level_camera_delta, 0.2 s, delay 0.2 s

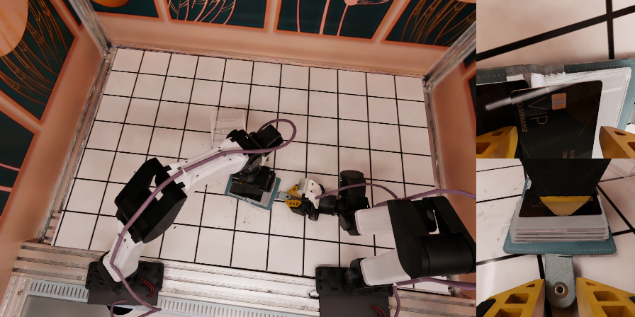R 159 852 204, -86 44 28, 32 3 95, 20. L 59 845 244, 20 98 -9, 91 -22 -34, 56. Camera 868, 1 93 36, 100 -1 0

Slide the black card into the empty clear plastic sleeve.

R500500500500500500498 L515496496500500499501
